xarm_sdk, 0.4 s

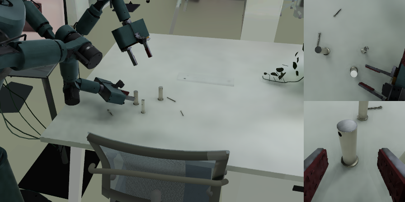R 455 93 57, 84 20 -50, 23 -97 0, 43. L 511 74 234, 28 -41 -87, -83 -56 0, 86. Camera 181 -1015 754, 27 80 -54, 95 -32 0
right.set_servo_cartesian([454.6, 92.7, 57.2, 179.8, -60.0, 13.3])
right.set_gripper_position(425)
left.set_servo_cartesian([511.1, 74.3, 234.2, -180.0, -29.7, -55.7])
left.set_gripper_position(850)

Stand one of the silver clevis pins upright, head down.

right.set_servo_cartesian([476.9, 101.2, 44.3, 180.3, -59.9, 12.8])
right.set_gripper_position(280)
